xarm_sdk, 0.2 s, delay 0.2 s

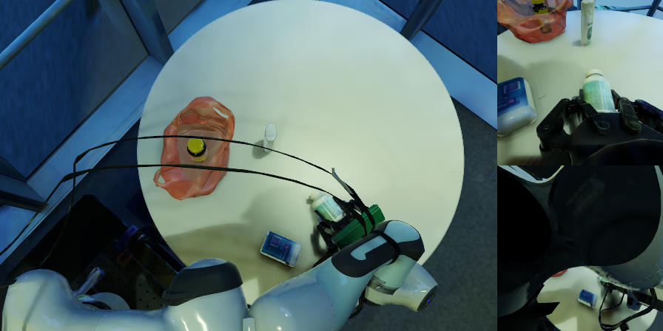R 590 -244 29, 17 78 -60, 98 -21 0, 56. Camera 334 -189 1182, 18 15 -97, 65 -76 0
arm.set_servo_cartesian([590.4, -243.8, 28.7, -179.8, -52.8, 77.6])
arm.set_gripper_position(538)

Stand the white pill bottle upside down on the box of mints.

arm.set_servo_cartesian([589.1, -243.9, 46.4, -178.8, -51.8, 76.2])
arm.set_gripper_position(145)
